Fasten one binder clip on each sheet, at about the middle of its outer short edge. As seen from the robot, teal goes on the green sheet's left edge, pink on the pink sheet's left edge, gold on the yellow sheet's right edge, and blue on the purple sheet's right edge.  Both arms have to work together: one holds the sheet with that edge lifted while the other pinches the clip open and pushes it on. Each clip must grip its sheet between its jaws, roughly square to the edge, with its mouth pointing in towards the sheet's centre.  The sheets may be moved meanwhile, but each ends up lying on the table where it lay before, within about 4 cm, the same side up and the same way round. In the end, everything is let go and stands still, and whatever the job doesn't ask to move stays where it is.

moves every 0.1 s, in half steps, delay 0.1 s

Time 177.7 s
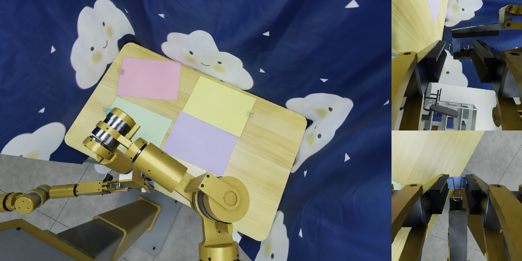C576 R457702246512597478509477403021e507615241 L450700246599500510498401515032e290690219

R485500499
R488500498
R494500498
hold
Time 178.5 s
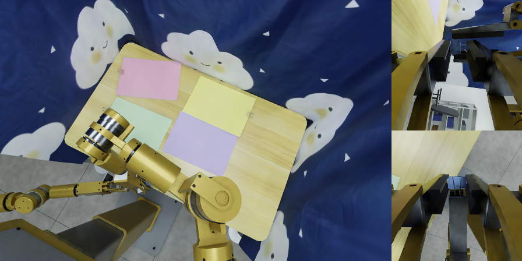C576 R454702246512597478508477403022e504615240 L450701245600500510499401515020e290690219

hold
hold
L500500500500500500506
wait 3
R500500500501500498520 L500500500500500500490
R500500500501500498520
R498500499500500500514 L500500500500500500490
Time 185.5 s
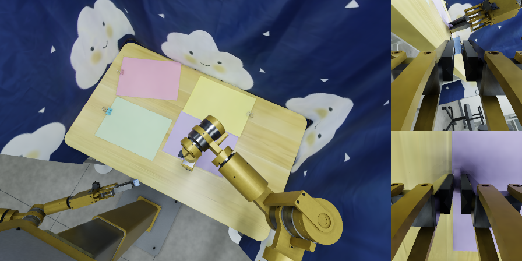C576 R497719270500600498539502592009e551620232 L434716245596500529510406467010e282685215

R508400526
R507394528497500501500
R507394528
R504396525
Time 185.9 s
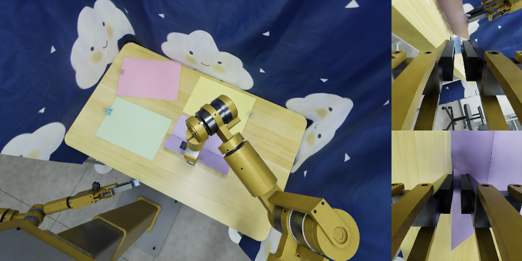C576 R499700274499600495539505592009e549610233 L434716245596500529510406467010e282685215

R503398520
R502398518
R504400514504502499500
R504400514506504500500
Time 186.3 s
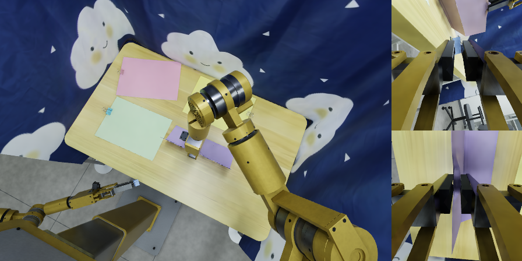C576 R501677277499600495540505592009e545597233 L434716245596500529510406467010e282685215

R504408506505512498500
R504416499505518498500
R504440489507526498500
R505464480508536496500
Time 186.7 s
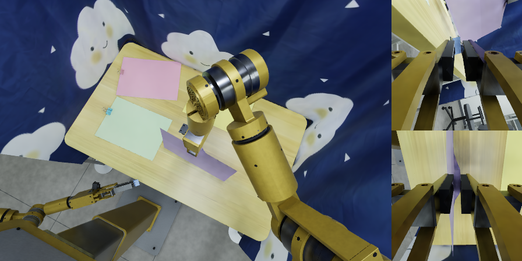C576 R502662277500600498550502587009e544589232 L434716245596500529510406467010e282685215

R509484469506544496500
R509494463506548496500
R508498458506554494500
R507498456505558491500
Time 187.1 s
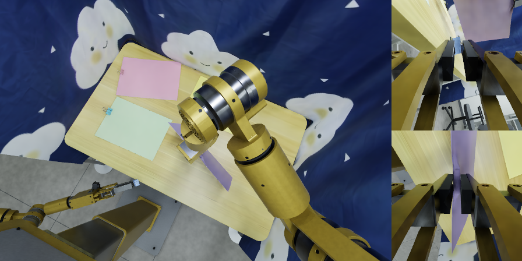C576 R502659270503600502578496563009e548586229 L434716245596500529510406467010e282685215

R508498454503556491500
R508500454503556491500
R505500455503558491500
R503498455501558490500
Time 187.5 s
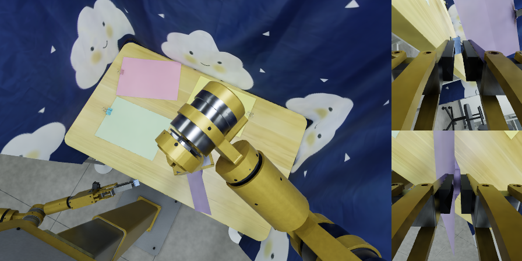C576 R504659261511599502597489521009e549584228 L434716245596500529510406467010e282685215

R503498455500556489500
R503500455500556489500
R501500454498558489500
R501498454496558488500
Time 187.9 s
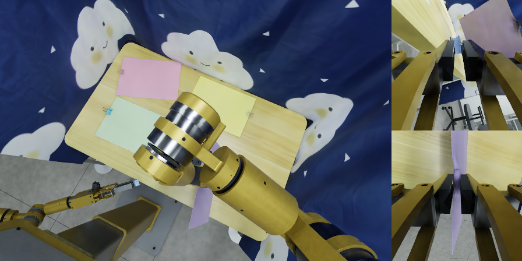C576 R505658249519598494594480471009e545582229 L434716245596500529510406467010e282685215

R501500454493558489500
R501500456493558489500
R501500456493558491500
R501500456490558492500
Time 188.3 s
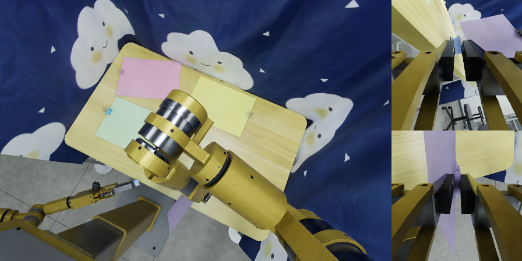C576 R505658239521596480570471435009e543582229 L434716245596500529510406467010e282685215

R501500460490554492500
R502502465491550495500e516496491
R501512473492540497500e522500491
R504520482495534496500
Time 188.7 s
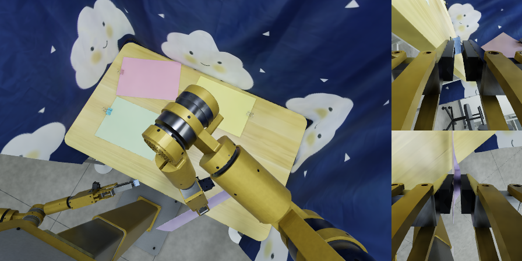C576 R505659232515593467540464416009e545584229 L434716245596500529510406467010e282685215

R498536493494526498500
R496548501496518501500
R490546518500510500500
R486538533504504501500
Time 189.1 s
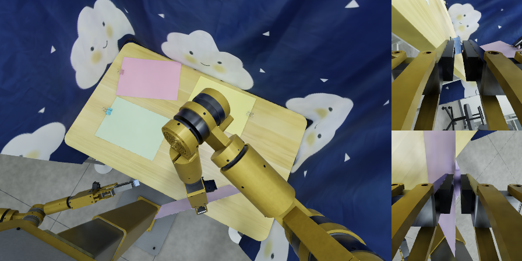C576 R504666232511592463527462412009e547587230 L434716245596500529510406467010e282685215

R475526553509500503500
R467518565513500505500
R460514571513500505500
R455512575513500505500
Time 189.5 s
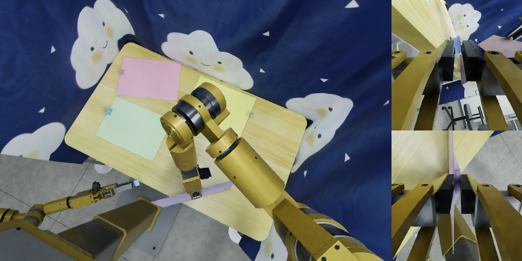C576 R500672243509595470527469409009e543589232 L434716245596500529510406467010e282685215

R448516575515500505500
R445522572516498503500
R447532556512498502500
R448538541509498503500
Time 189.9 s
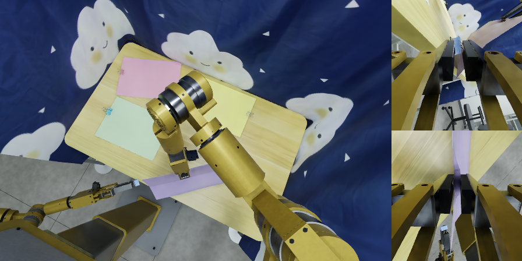C576 R488677260505598482528481406009e534591235 L434716245596500529510406467010e282685215

R457546519
R466550501
R477538492
R486526491
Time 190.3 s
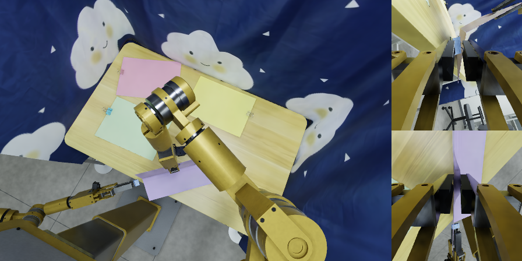C576 R481686263504599484528484405009e530595238 L434716245596500529510406467010e282685215

R493512495
R499504497
hold
hold
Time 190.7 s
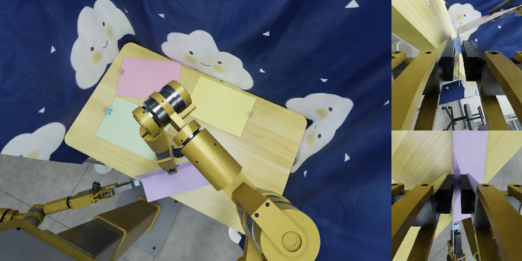C576 R480687262504599484528483406009e529596238 L434716245596500529510406467010e282685215

hold
R499498504
R499496508
R497492514504498501500
R497488520
R500488519504496501500
R497492516
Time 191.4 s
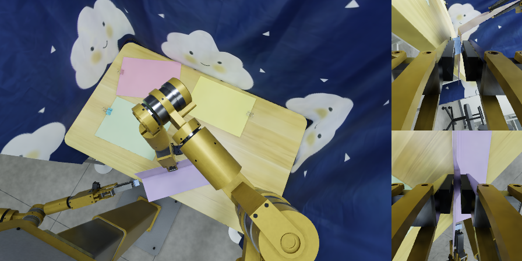C576 R480686265504599486530485406009e529596238 L434716245596500529510406467010e282685215

R497504501
R495514490
R498514489
R499512491
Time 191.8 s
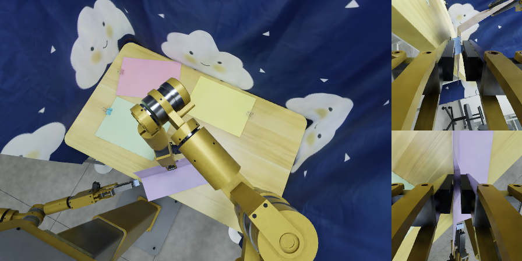C576 R479687266504599487530486406009e528596238 L434716245596500529510406467010e282685215

R499506496
hold
hold
hold
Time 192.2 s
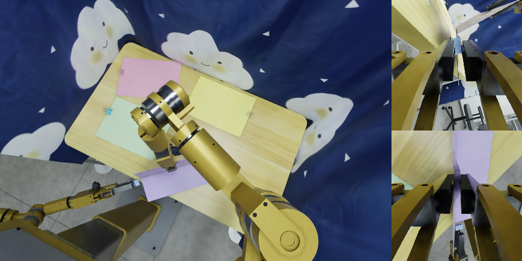C576 R479688265504599487530486406009e529596238 L434716245596500529510406467010e282685215

L507498498496500499500
L515496499494500498500
L523496502
L527496503496500499500
L528496505
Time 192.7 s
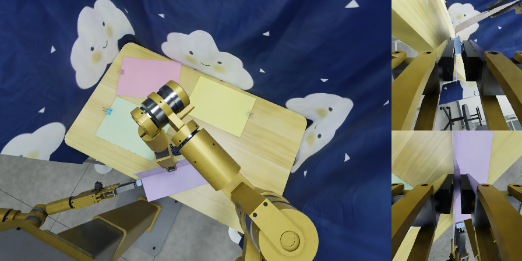C576 R479688265504599487530486406009e529596238 L438715245596500529509405470010e285686215

L526498509
L522500510
L518500508
L509500503
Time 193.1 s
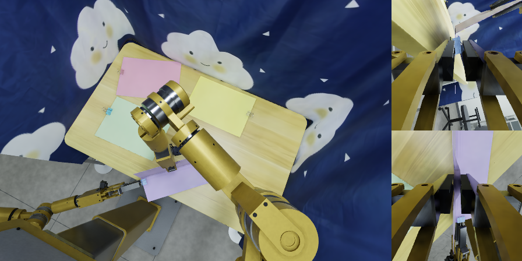C576 R479688265504599487530486406009e529596238 L442715246596500529509405470010e288687214

hold
hold
hold
hold
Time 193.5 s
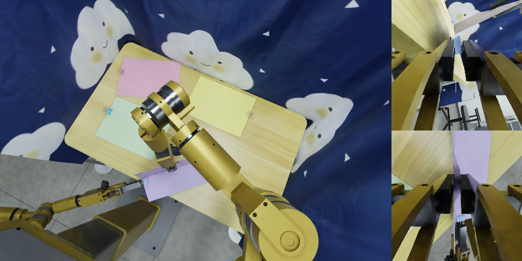C576 R479688265504599487530486406009e529596238 L443715247596500529509405470010e289688215

L499504504
L497508508
L498506506
hold
L500498500500500500514
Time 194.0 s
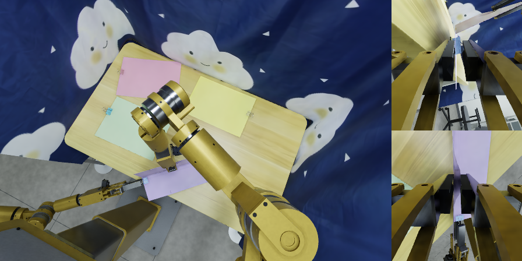C576 R479688265504599487530486406009e529596238 L443716248596500529509405470010e290688215

L500496500
L500496500
L501496498500500500495
hold
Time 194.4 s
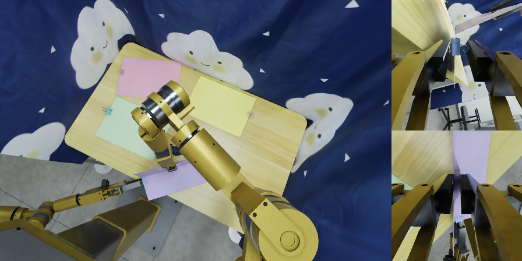C576 R479688265504599487530486406009e529596238 L443715248596500529509405470022e289688215

hold
hold
hold
hold
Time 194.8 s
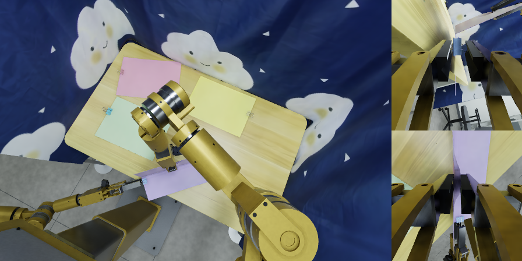C576 R479688265504599487530486406009e529596238 L443715248596500529509405470018e289688215

hold
L500500500500500500507
L500500500500500500507
L500500500500500500505
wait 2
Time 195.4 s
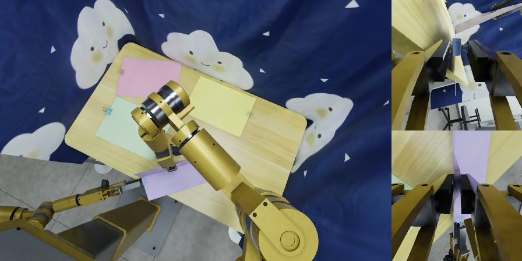C576 R479688265504599487530486406009e529596238 L443715248596500529509405470023e289688215

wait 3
L500500500500500500510
L500500500500500500510
L500500500500500500507
hold
hold
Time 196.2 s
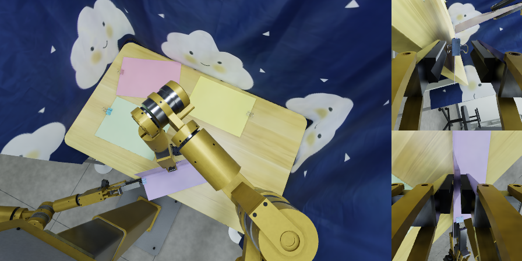C576 R479688265504599487530486406009e529596238 L443715248596500529509405470032e289688215

hold
L492500497
L485500495
L474498491
L462500487
L467502486
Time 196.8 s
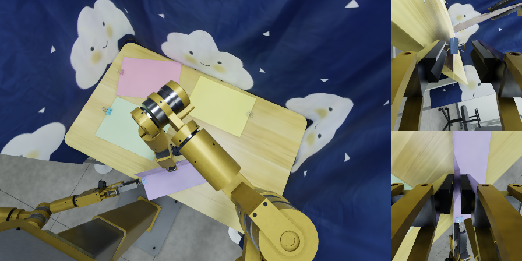C576 R479688265504599487530486406009e529596238 L438715246596500529509405470032e286686215

L476502490
L489500496
L496502499
hold
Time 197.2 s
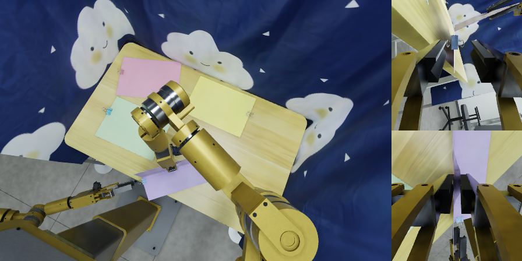C576 R479688265504599487530486406009e529596238 L435715245596500529509405470032e282685215

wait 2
R502490494
R505480487498500499500
R512460472492500497500
R515444458491500497500
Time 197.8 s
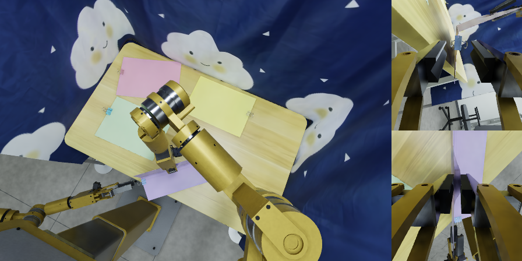C576 R480685262505599485531484406009e530595238 L435715245596500529509405470032e282685215

R517442446491500497500
R522446438489500496500
R524454438489500496500
R521462440489498496500
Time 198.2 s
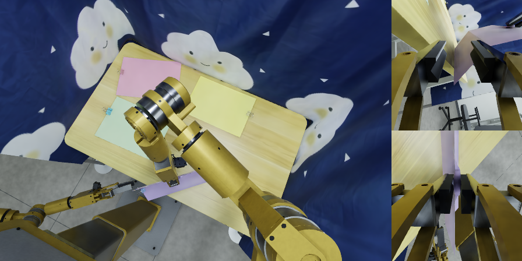C576 R484674250507597476530475408009e531590236 L435715245596500529509405470032e282685215

R518462455492496497500
R514458471
R513454492504490501500
R514452509508482503500
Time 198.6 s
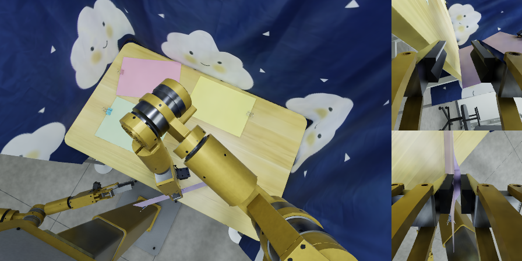C576 R487666241509596472532471410009e534586234 L435715245596500529509405470032e282685215

R514464526509474503500
R517476536509468503500
R520490545509460505500
R522496552510452508500
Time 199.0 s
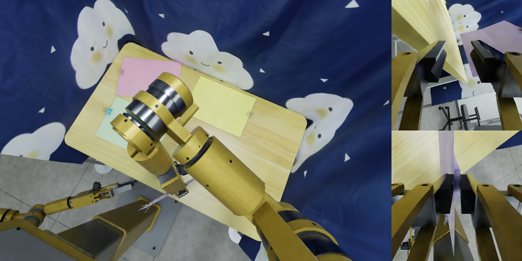C576 R491659248512597482557478421009e535581232 L435715245596500529509405470032e282685215

R524500557510448508500
R529500563509446510500
R528500565509444512500
R528500565507444511500
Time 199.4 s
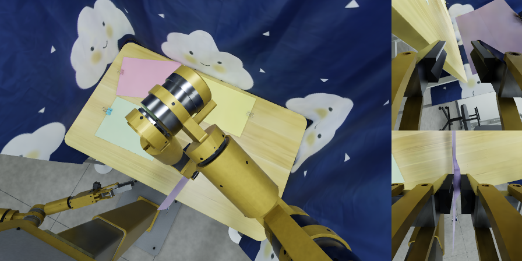C576 R497659261510599493587488451009e539581231 L435715245596500529509405470032e282685215

R528502565506444508500
R528502565504446508500
R528502565501444504500
R528502565500444500500
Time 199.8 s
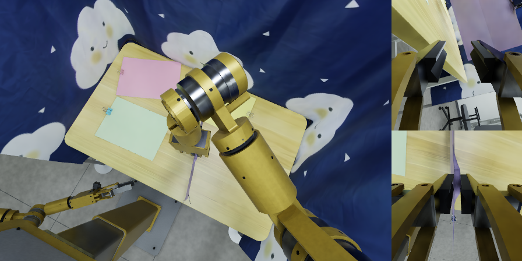C576 R503660275506600499600494494009e540582231 L435715245596500529509405470032e282685215

R524502564499444496500
R524502564500444494500
R522502565503444491500
R522502565507444487500
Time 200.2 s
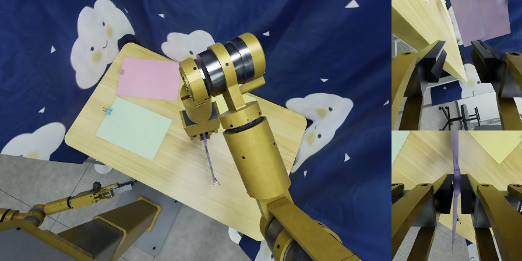C576 R508660289510599503592490537009e535582232 L435715245596500529509405470032e282685215

R522502565507444486500
R522502565508442488500
R521502560510446491500
R521502554510452491500
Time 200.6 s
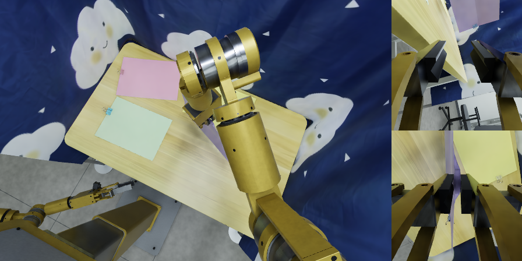C576 R513660303514598515567479571009e533583233 L435715245596500529509405470032e282685215

R520508545509460493500
R515516535508464496500
R512530521503472499500
R511542512501480498500
